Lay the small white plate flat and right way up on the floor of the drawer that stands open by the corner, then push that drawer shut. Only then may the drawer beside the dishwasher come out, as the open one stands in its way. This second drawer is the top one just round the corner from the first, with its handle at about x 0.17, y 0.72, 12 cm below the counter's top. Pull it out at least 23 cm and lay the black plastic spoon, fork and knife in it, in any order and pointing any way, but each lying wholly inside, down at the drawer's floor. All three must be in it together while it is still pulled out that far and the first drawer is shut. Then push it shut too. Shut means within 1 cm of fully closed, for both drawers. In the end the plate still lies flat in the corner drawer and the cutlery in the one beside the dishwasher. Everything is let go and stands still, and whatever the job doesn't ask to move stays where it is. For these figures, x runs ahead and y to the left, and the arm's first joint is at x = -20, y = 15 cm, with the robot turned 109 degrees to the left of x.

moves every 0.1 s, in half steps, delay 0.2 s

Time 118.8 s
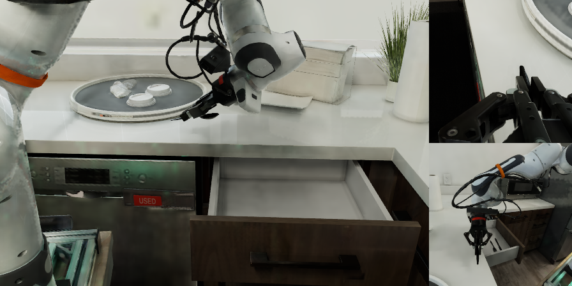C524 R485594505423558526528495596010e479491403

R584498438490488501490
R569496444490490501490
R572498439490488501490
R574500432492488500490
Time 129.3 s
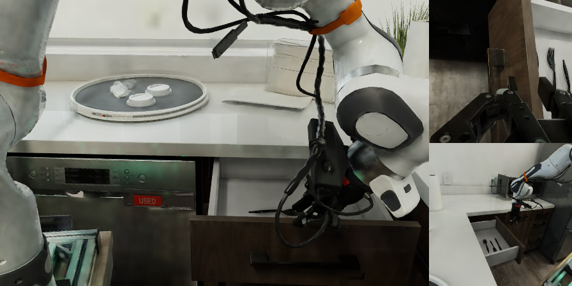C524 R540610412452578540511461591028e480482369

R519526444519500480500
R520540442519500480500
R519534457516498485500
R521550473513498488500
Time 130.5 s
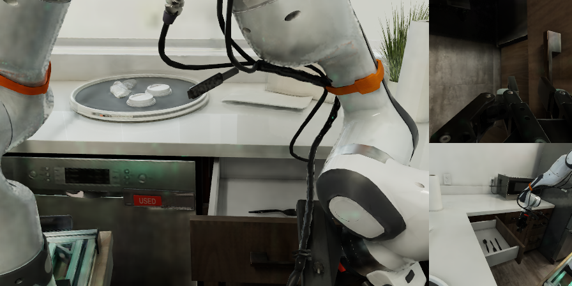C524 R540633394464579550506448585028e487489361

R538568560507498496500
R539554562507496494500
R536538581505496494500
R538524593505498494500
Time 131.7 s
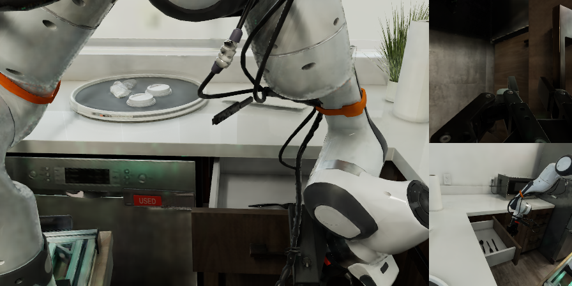C524 R542645417464579550504448585027e495498368

R532504609506502498500
R533504613506502498500
R532504618506502498500
R533504626506502498500
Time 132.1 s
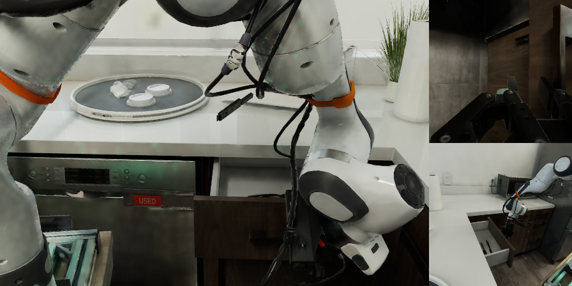C524 R542645430464579550504448585027e496500373

R532504609506502498500
R532502616508502498500
R533502620508502500500
R533502628508502500500
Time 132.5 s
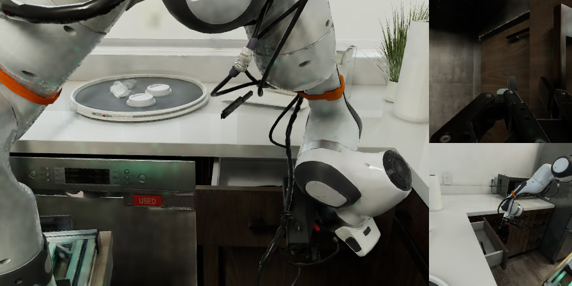C524 R543645440464579549503449586027e497502378

R533502613506502500500
R532502618506504498500
R532504624506504498500
R532502630508504498500
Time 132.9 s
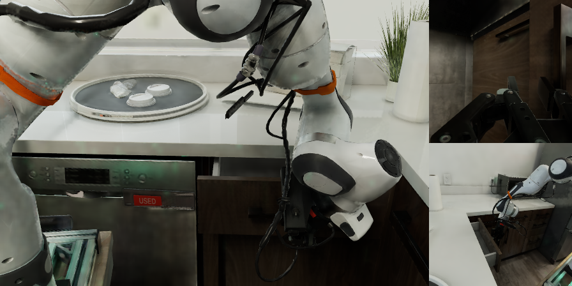C524 R544645452464579549503448586027e498505383

R531502614508502500500
R532502618508502500500
R532502616506502500500
R530502602506502500500
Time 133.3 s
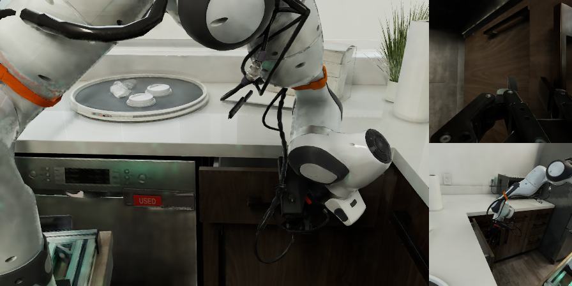C524 R544645465464579549503448585027e498508389

R529502598506502498500
R527502592506502498500
R527502586
R528502573
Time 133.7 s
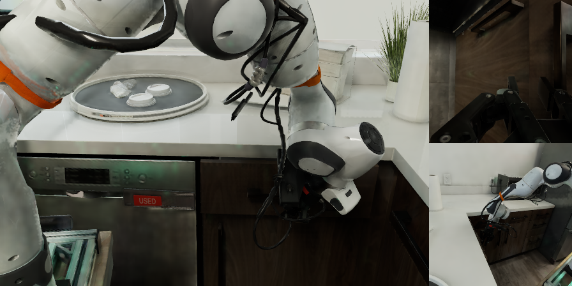C524 R545645474464579550504448585027e498511393

R526502567
R526502561
R525502557
R525502555
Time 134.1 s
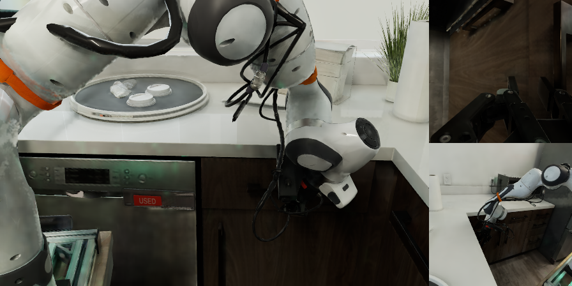C524 R546645480465579550504448585027e498513395

R523502556
R522502554
R520500555
R520498555
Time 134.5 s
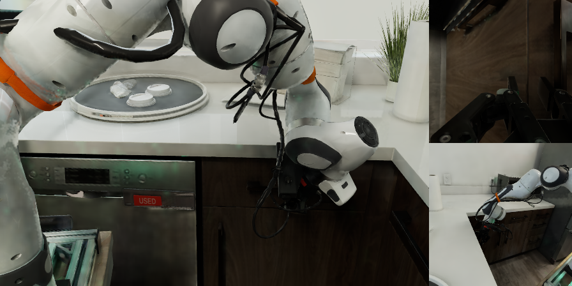C524 R546646483465579551505447585027e498515397

R520498553
R517496551
R517494551
R517494551
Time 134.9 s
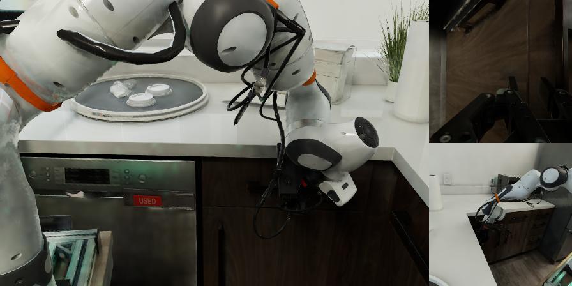C524 R547646484465579551505448585027e499516397

R517494551
R517494551
R517494551
R515494523
R513494496
R513492465
R511490436
R504488413
R499486432
R493462425504496501540
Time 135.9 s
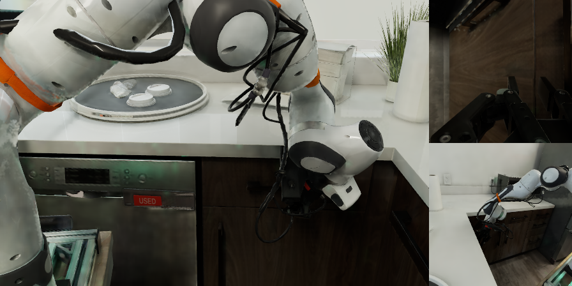C524 R549647476466579551506448585027e499514394

R486436417506496500540
R485398419506496500540
R484368423506496500540
R485362442504496501537
